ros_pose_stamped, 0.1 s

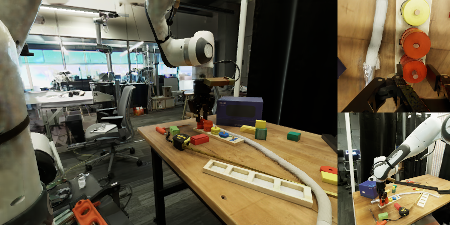R 621 145 56, 0 0 -100, -99 12 0, 35. Camera 63 -302 246, 62 75 -22, 76 -65 -3
pose: {position: {x: 0.6213, y: 0.1454, z: 0.0563}, orientation: {x: 0.664, y: -0.748, z: -0.001, w: 0.001}}
gripper: {position: 0.0355}

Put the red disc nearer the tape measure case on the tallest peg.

pose: {position: {x: 0.6186, y: 0.1453, z: 0.0566}, orientation: {x: 0.663, y: -0.748, z: 0.000, w: 0.002}}
gripper: {position: 0.0567}
